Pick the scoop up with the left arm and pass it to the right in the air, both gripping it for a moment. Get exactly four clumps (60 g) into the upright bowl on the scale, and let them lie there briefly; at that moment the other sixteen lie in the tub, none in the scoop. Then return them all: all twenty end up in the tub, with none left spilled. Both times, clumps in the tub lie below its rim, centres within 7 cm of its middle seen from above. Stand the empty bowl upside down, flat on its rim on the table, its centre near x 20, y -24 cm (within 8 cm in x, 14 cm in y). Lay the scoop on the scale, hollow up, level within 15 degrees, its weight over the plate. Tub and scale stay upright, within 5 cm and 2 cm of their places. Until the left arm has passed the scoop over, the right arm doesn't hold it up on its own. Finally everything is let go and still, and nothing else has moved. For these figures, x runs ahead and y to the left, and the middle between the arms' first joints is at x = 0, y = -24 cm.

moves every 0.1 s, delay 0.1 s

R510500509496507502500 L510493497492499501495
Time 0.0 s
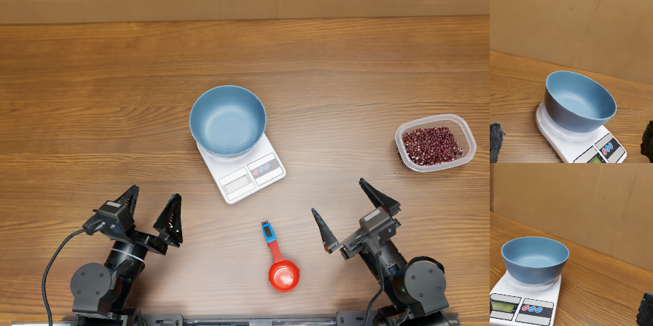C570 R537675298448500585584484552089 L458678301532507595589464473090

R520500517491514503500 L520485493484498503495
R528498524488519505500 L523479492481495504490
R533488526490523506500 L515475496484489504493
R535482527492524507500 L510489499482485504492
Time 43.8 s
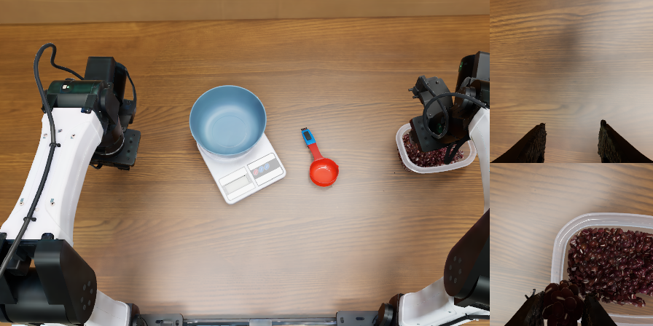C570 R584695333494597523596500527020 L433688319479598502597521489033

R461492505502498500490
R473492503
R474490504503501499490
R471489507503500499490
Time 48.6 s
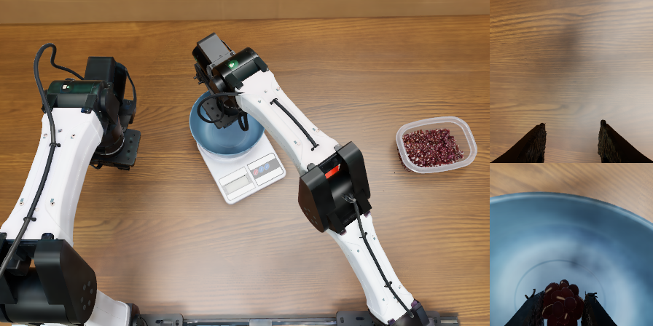C570 R485708353484597518581503559020 L433688319479598502597521489033

R503509501500502497490
R503509501500502497514
R503509501500501497513
R502508500500501498508
R501505500
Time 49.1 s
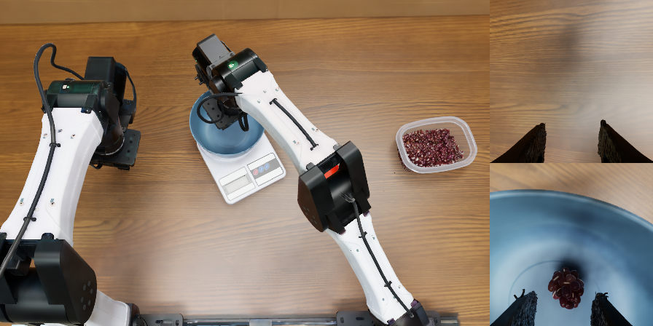C570 R486710353486597518581501558032 L433688319479598502597521489033

R500503499
R501503498
R501503498
R501503498
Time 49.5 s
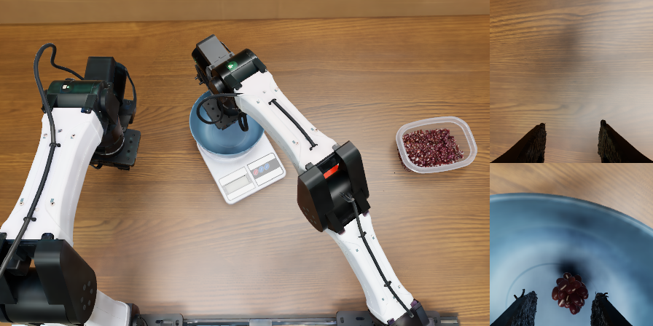C570 R486710353486597519581500558032 L433688319479598502597521489033

R501502498
hold
hold
R499496500
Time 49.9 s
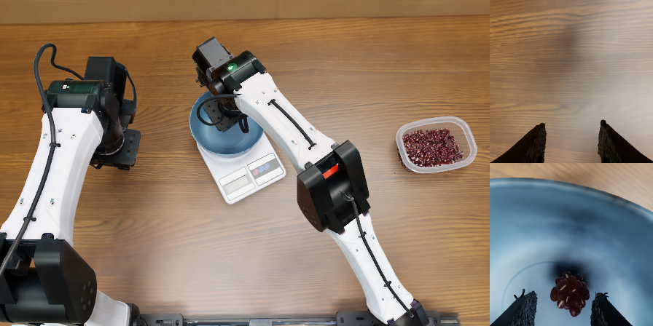C570 R487712353487598518581500558032 L433688319479598502597521489033

R499496501
R499496501
R499496501
R499496501
R499496501
R499496501
R499496501
R498472502504500504500
R498448503508500507500
R516436500510502508500
R534427498510503508500
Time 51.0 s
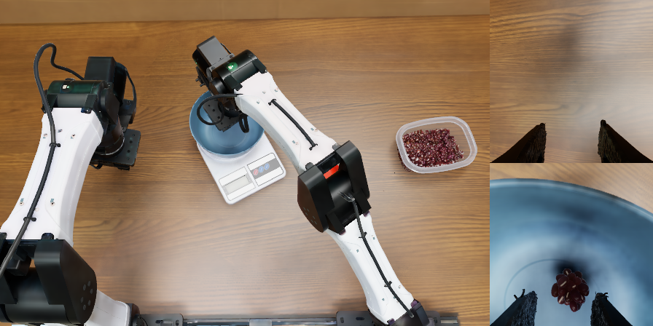C570 R487711352487598518581500558032 L433688319479598502597521489033

R545443493507504505500
R551468496503505503500
R551491494499504500500
R537501492498502499500
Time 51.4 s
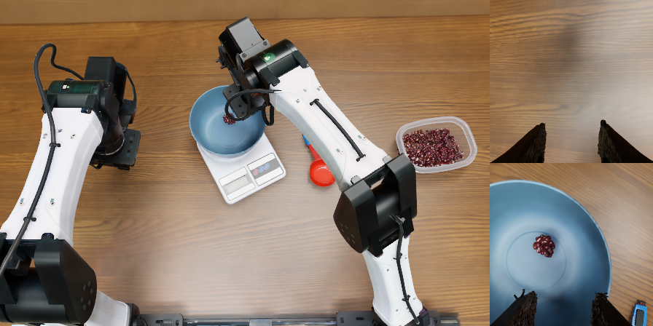C570 R499691351483594528585500553032 L433688319479598502597521489033

R535498492499501500500
R537493491501502501500
R544491491501502501500
R536490493
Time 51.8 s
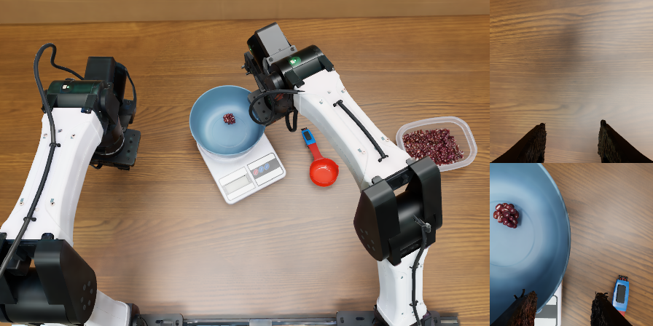C570 R511693348486596526587499550032 L433688319479598502597521489033

R536493493501502501495
R537497491500502501495
R543498489499502501500
R535496492
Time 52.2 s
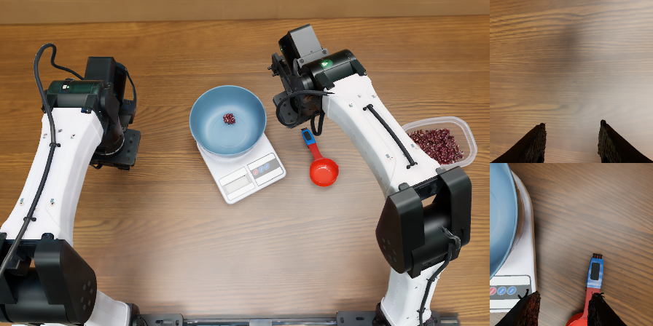C570 R523693347488596526589499545027 L433688319479598502597521489033

R534496491501501502500
R536498490501501502500
R542499488500502501500
R534498491
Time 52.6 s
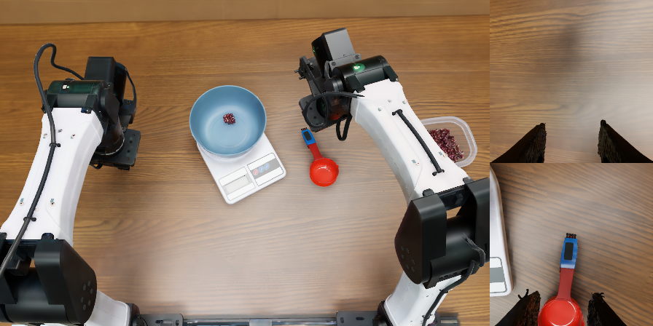C570 R536693344489596526591499541027 L433688319479598502597521489033

R533498491501501501500
R535499489500501501500
R542500488500502501500
R533499490
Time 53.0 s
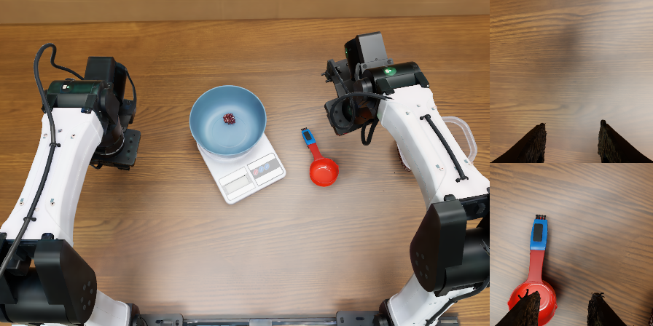C570 R548694342491596525593499537027 L433688319479598502597521489033

R532499490501500501495
R534500489500500501495
R541501488500501501500
R532500489
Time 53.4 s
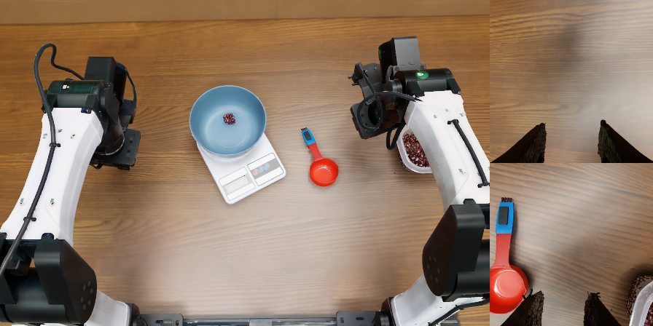C570 R560694340493597525594498533023 L433688319479598502597521489033

R530500488500500501500
R532500488501500501500
R540501487500501501500
R532501488
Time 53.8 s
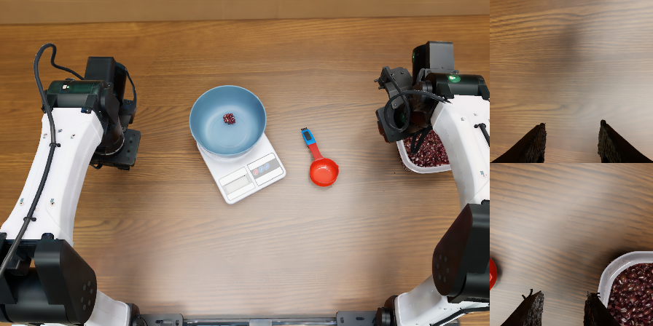C570 R570695339494597524595498530023 L433688319479598502597521489033

R530501488500500501500
R531503487500500501500
R536504486500501501500
R530504487
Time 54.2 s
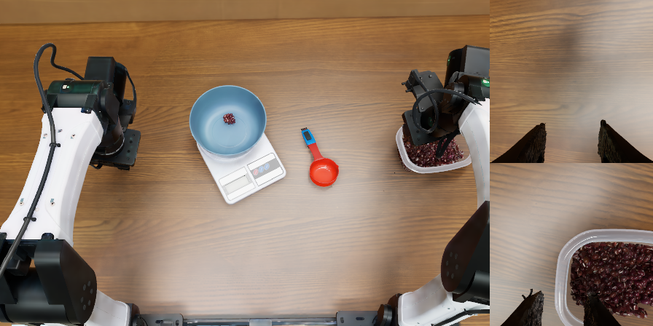C570 R582695337496597525597497526023 L433688319479598502597521489033

R524504488499499501500
R520504490499499502500
R519505491
R517505492499500502500
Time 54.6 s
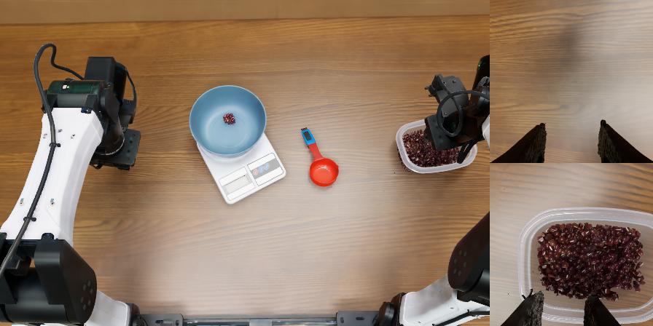C570 R593695334498597525597496523023 L433688319479598502597521489033

R513505494
R510506495
R509506496
R508506497499499503500
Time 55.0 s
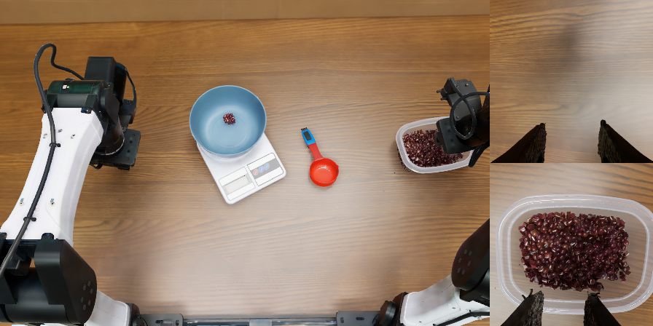C570 R598696332499597525598496522023 L433688319479598502597521489033

R508505498
R509504498499500502500
R507503499
R505502500
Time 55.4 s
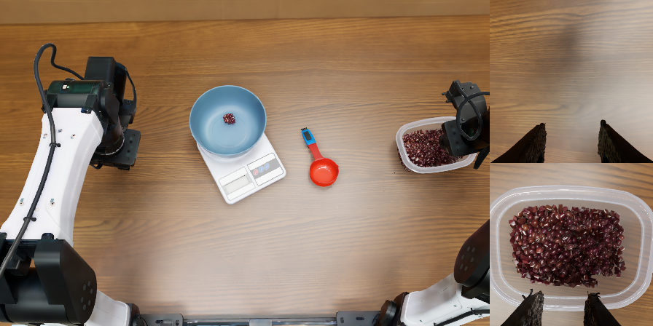C570 R601696331498597523598497521023 L433688319479598502597521489033

R503502500
R503502500
R502502500
R502503500
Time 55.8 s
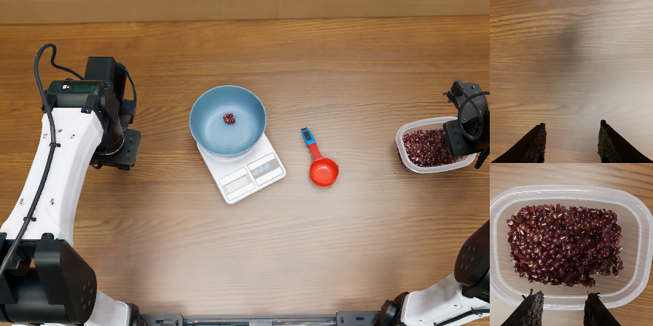C570 R601696331498597523598496521023 L433688319479598502597521489033

R501503500
hold
hold
hold
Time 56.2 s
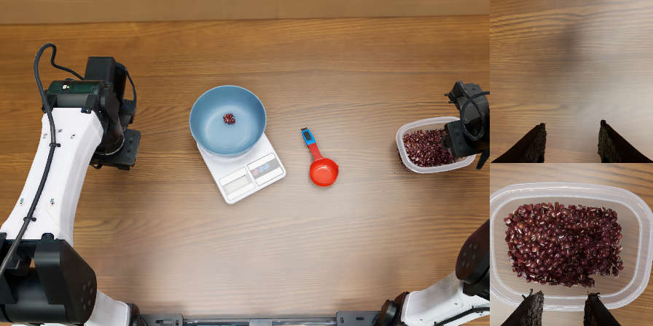C570 R602697331497597523598498521023 L433688319479598502597521489032

hold
hold
hold
R502506510503501498500
R504513521505502496500
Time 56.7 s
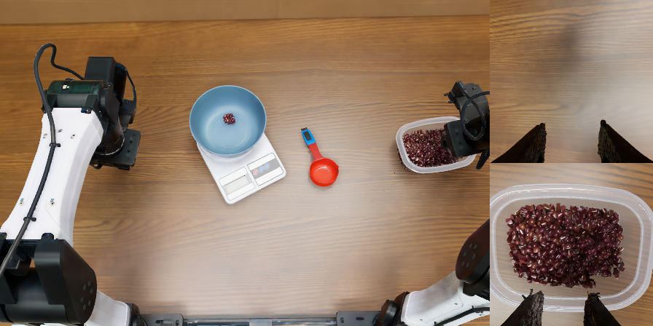C570 R602697332497597524598498522023 L433688319479598502597521489032

R501525518501503497500
R498535506494503499500
R495541497490502501500
R495542493489502502500
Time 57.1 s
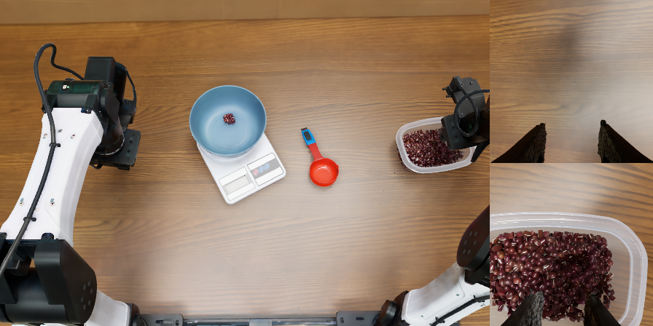C570 R604702338499596528598495520023 L433688319479598502597521489032

R496540490489502502500
R495537489489502502500
R494535488489501501500
R494533488490501501500
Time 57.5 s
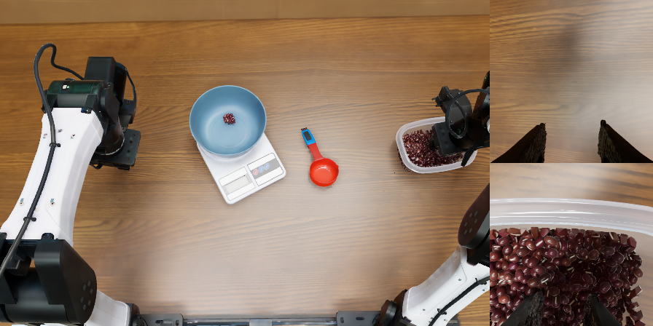C570 R603715336495598517598502520023 L433688319479598502597521489032

R495523490493501500500
R496516492495501499500
R496515492495501499500
R496514492495501499500
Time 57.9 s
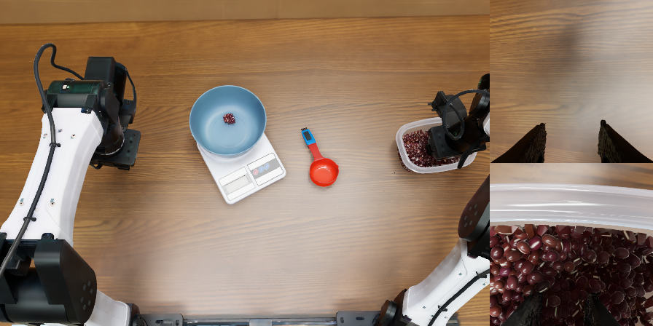C570 R602718335493599513598504519023 L433688319479598502597521489032

R496514492495500499500
R496514492495500499500
R495513493496500500500
R495512493496500500500
R496511493496500501500
R496511493496500501508
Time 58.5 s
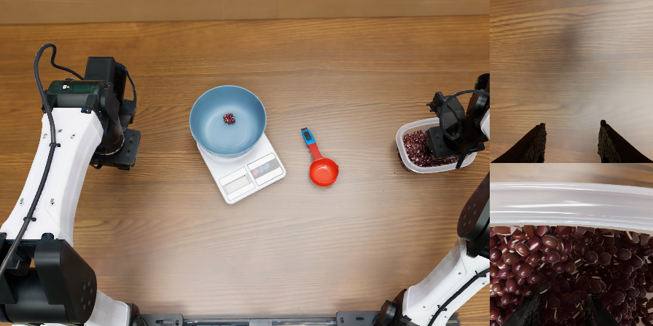C570 R602719335495599513598503519023 L433688319479598502597521489032

R496511493496500501508
R496510493497500501505
R497510493497500501500
R497510493497500501500
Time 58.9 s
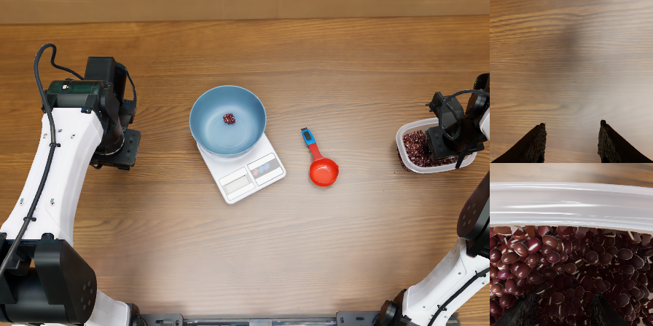C570 R602719335495599512598502519030 L433688319479598502597521489032

R497510493497500502500
R497507494498500501500
R497504495
R498504494498500501482
R498504495498500501482
R498504495498500501490
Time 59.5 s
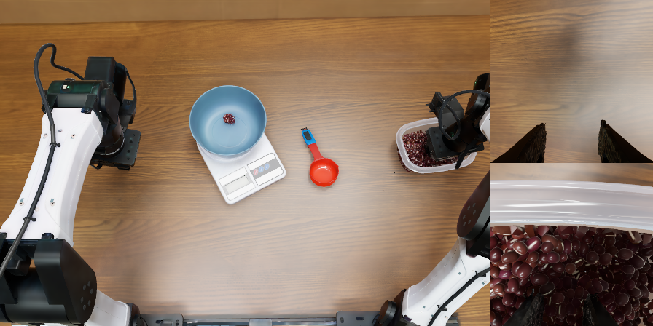C570 R602719335495599512598502519020 L433688319479598502597521489032

R498503496499500501493
R498502496499500500493
R498502496499500500493
R499489498502501499490
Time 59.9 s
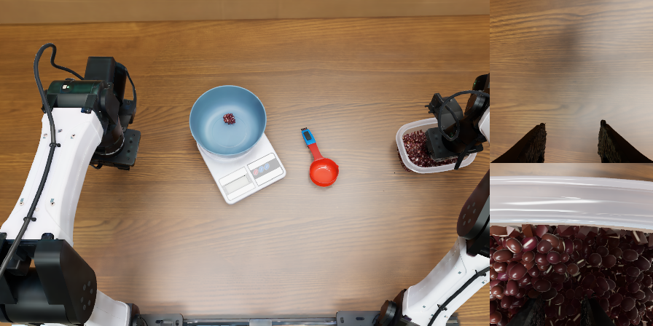C570 R602720335495599512598503519019 L433688319479598502597521489032

R500476501506500498490
R501465503509500497504
R503454506512500495500
R503446509514500495490
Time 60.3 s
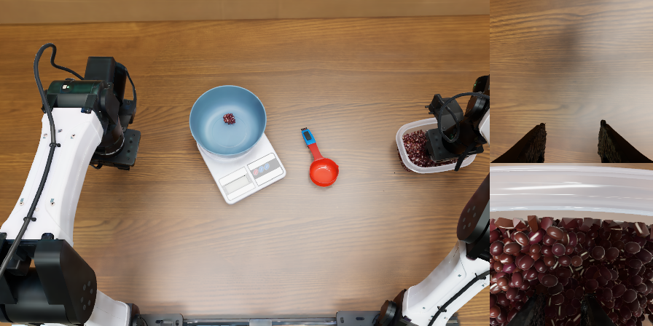C570 R602718334496599513598502519019 L433688319479598502597521489032

R503440509515500494490
R495444500512499497504
R489449492508499499500
R483454486506498501490
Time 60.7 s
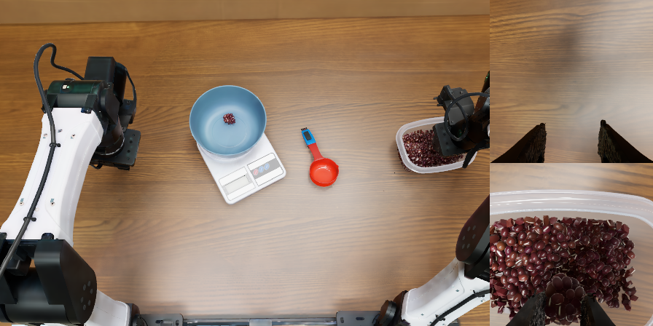C570 R601707334499598520598497519019 L433688319479598502597521489032

R480457485505498502490
R485465492506499502504
R492472500507499501500
R496478503507500501490
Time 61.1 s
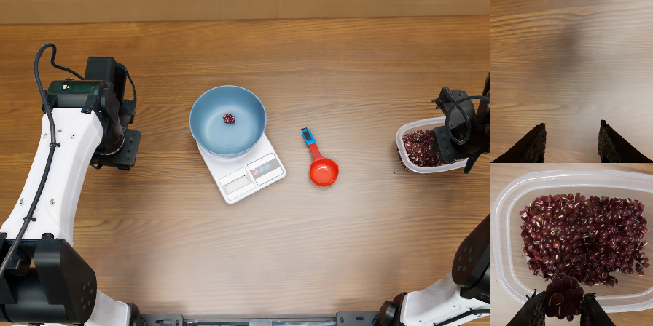C570 R597700329497598519598499521019 L433688319479598502597521489032

R497480502506500501490
R497480502506500500504
R497480502506500500500
R498482503506500500490
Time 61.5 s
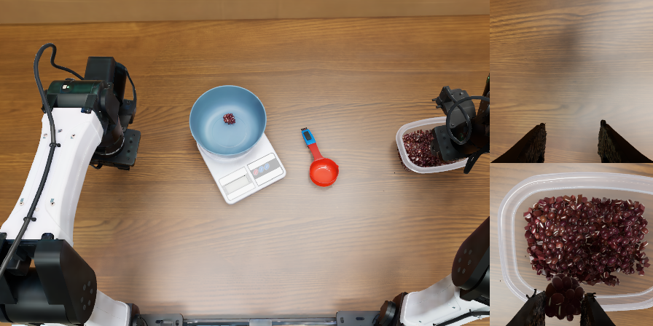C570 R596699329497598521598499520019 L433688319479598502597521489032

R498488502504499500490
R499495501502499500504
R500498501
R501499501500500500490
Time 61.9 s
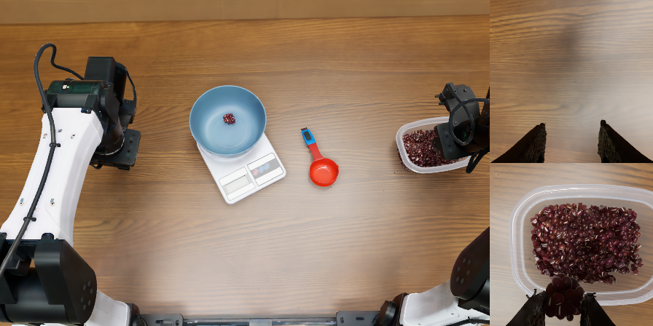C570 R595695329496597525598499520019 L433688319479598502597521489032

hold
R501499501500500500504
R502498502
R502499502501500500490
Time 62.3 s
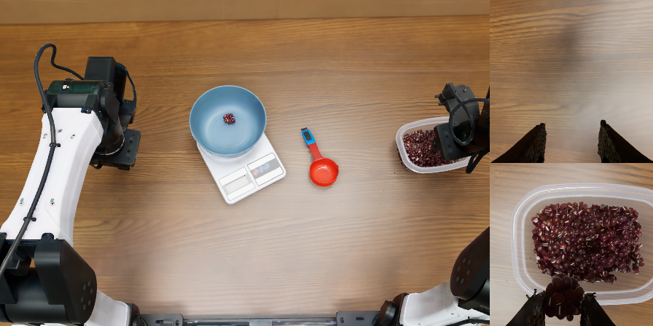C570 R595695329496597524598499521019 L433688319479598502597521489032

R502498502
R501498503501500499504
R501498503
R502498502501500499490
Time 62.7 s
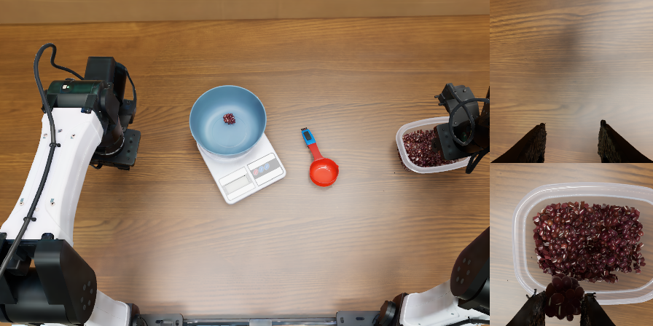C570 R595695329496597524598499521019 L433688319479598502597521489032

R487497504501498499490
R472496506501496500504
R460494508502495500500
R469495505501498500490
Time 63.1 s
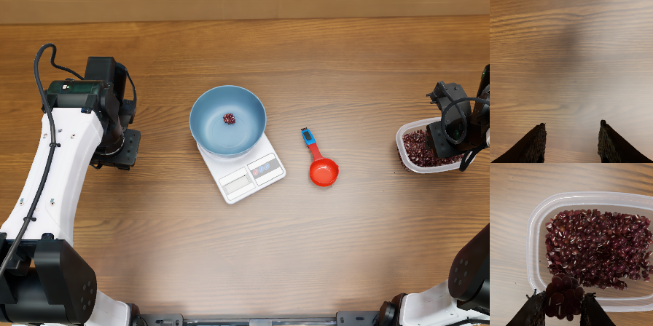C570 R590695331494597524597499525019 L433688319479598502597521489032

R470496503501499500490
R467498502500499500504
R460498503500498500500
R471499501500500499490
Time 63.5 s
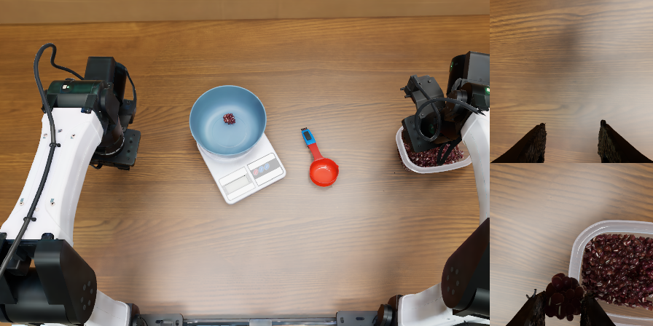C570 R578693333492596526595500530019 L433688319479598502597521489032

R473499501500500499490
R470498502500500499504
R462496504501498499500
R472496504501499499490
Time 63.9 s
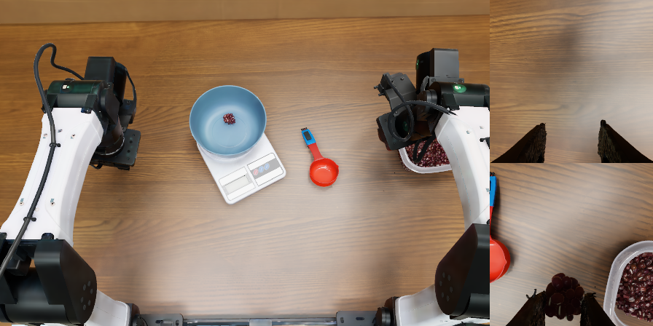C570 R566692334490596525594501535019 L433688319479598502597521489032

R473495506502500499490
R470496507501500499504
R461497508501498499500
R471500506500499499490
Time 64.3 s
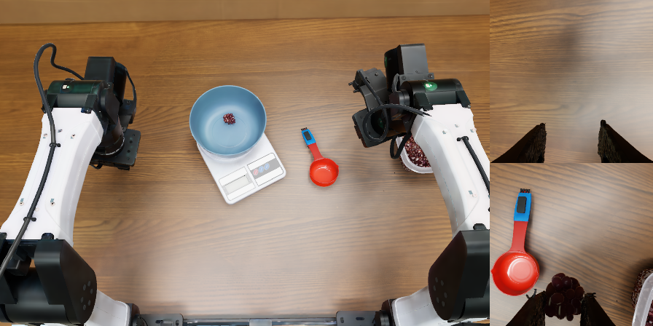C570 R554689336488595527592501539019 L433688319479598502597521489032

R473507505499500498490
R471511506498500498504
R462510508498499498500
R472509507498500498490
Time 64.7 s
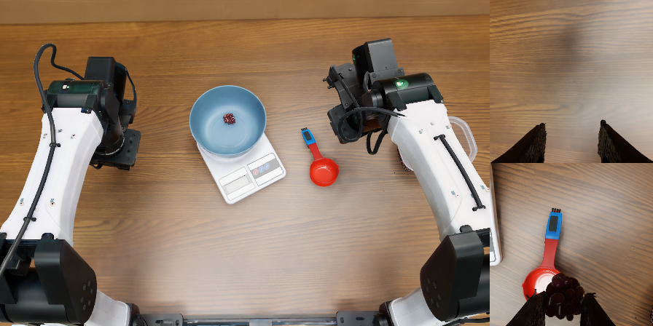C570 R543688338485595529590501544019 L433688319479598502597521489032

R473509507499500498490
R471510507499499497504
R462511508499498497500
R471512507498499497490
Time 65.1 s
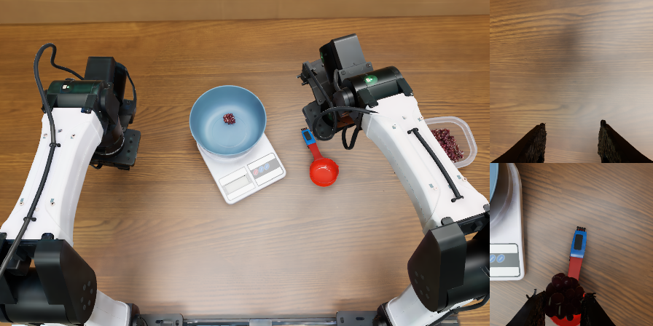C570 R531687340483594529588501548019 L433688319479598502597521489032

R473513507498500498490
R471513507499500497504
R463514507499498497500
R471514504498499497490
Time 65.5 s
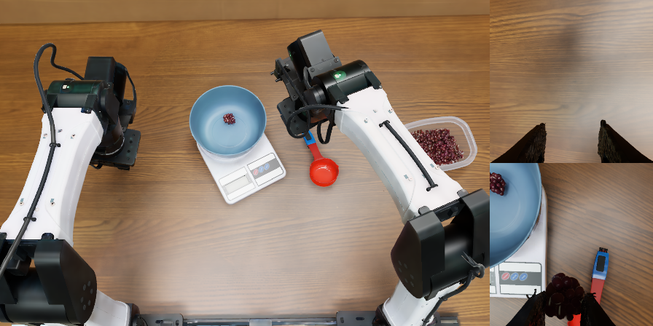C570 R519687342481594529586501551019 L433688319479598502597521489032

R472515505498499497490
R471515507498499497504
R463516507499498497500
R472517504498499496490
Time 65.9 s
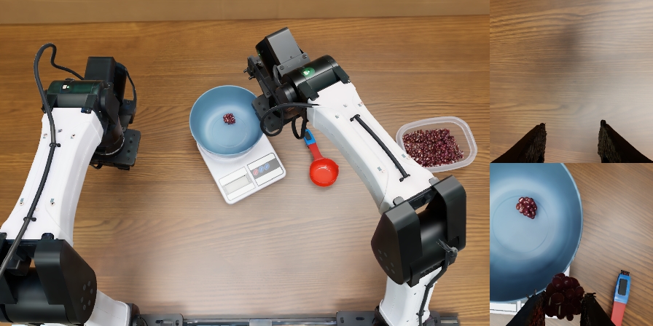C570 R508688344479593529583501555019 L433688319479598502597521489032

R472518504498499496490
R470516506499499496504
R463517508499498497500
R472518504499498496490
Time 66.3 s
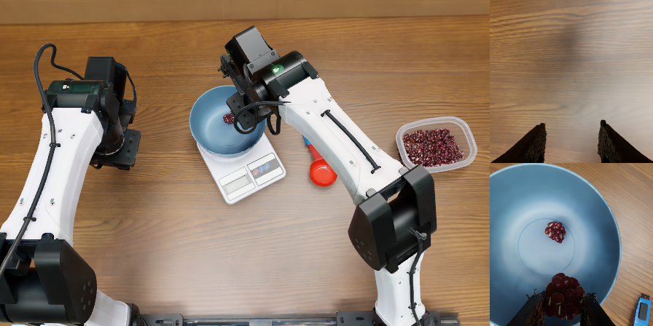C570 R496689346477593529581502559019 L433688319479598502597521489032

R474525504498499495490
R474531504497499494504
R470535506496498494500
R480532502496499494490
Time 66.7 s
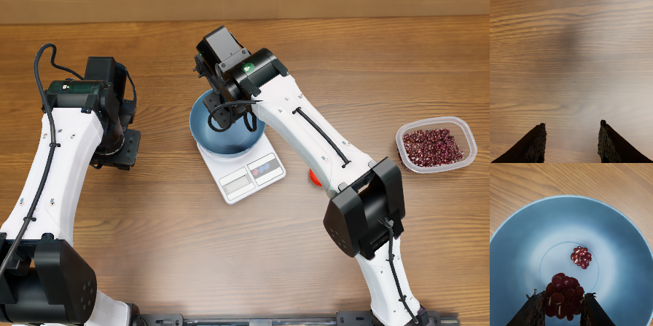C570 R487690348476593528578501562019 L433688319479598502597521489032

R492534501496501494490
R501533500496502494504
R504534501496502493500
R504536501495502493490
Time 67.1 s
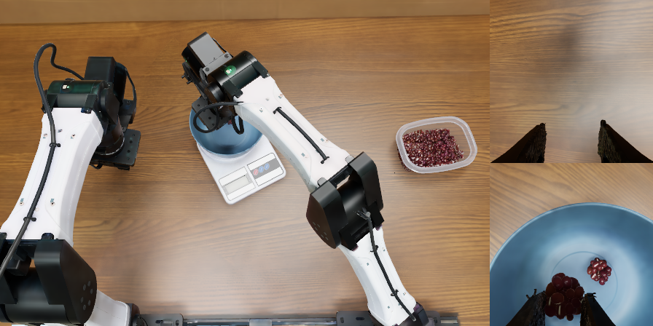C570 R481697348478595524577502564019 L433688319479598502597521489032

R504534500496502493490
R504530500496502494504
R504527500497502494500
R504528500497502494490
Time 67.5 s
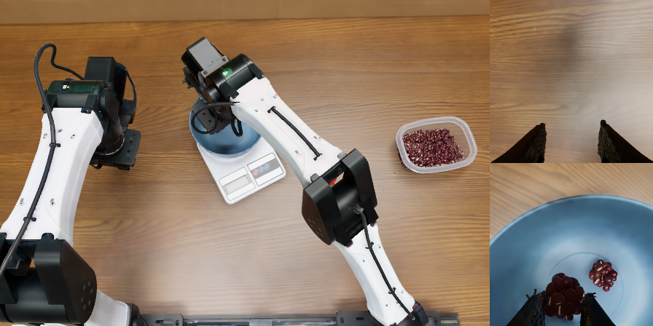C570 R481702348480596521577502564019 L433688319479598502597521489032

R505528499497501494490
R505528499497501494504
R505525499497501494500
R504525499497502494490
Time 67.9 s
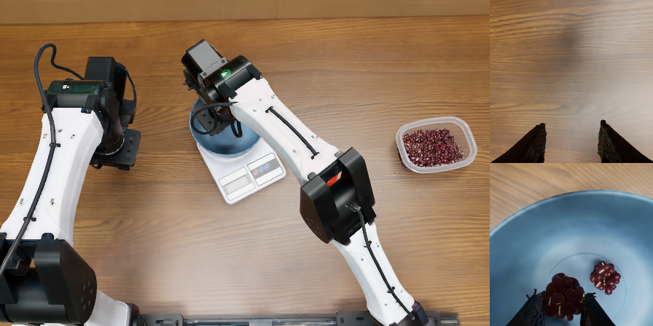C570 R481704348481596520577502563019 L433688319479598502597521489032

R504523500497502495490
R504520499498501495504
R504518499498501495500
R504518499498501495514
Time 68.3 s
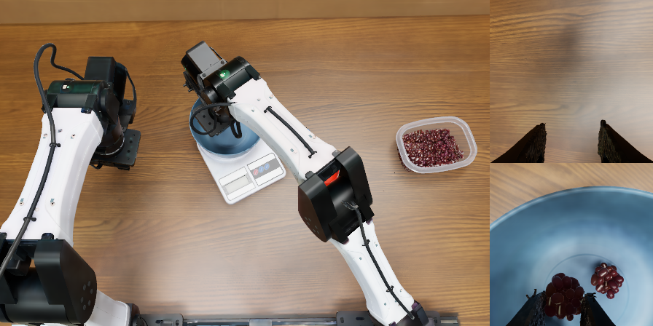C570 R481706348482596519577502563019 L433688319479598502597521489032

R504516499498501496513
R502510499499501497508
R501504499
hold
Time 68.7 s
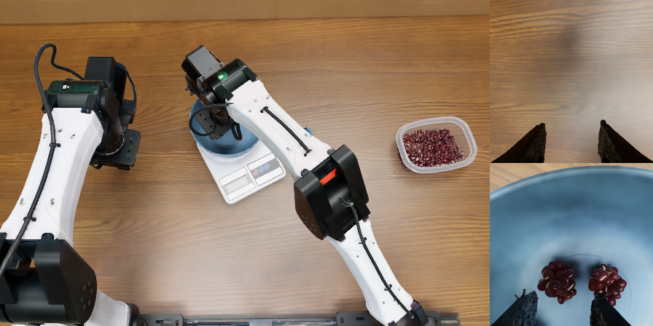C570 R482710348486597518578500563031 L433688319479598502597521489032

hold
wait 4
R499478501504500504500
R498455502508500507500
R514442499509501507500
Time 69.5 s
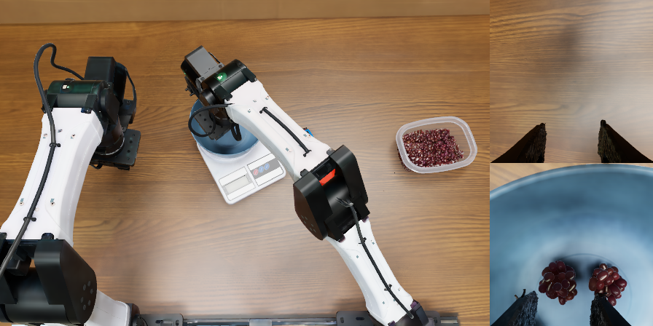C570 R482710348486597518578499562031 L433688319479598502597521489032

R530430497509503508500
R542438497508505506500
R548455499506505505500
R551475498502505502500
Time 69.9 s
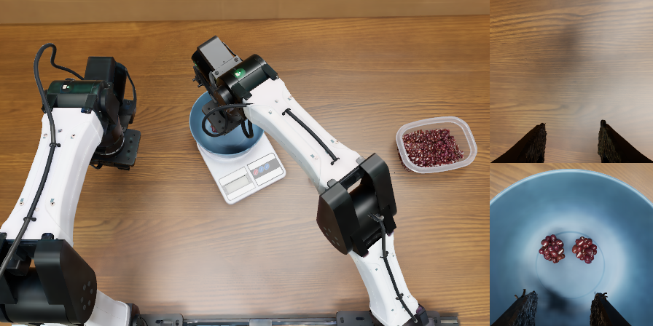C570 R489695346482595526580499560031 L433688319479598502597521489032

R536486496
R533487495501502501500
R537485493502502502500
R544482492502503502500
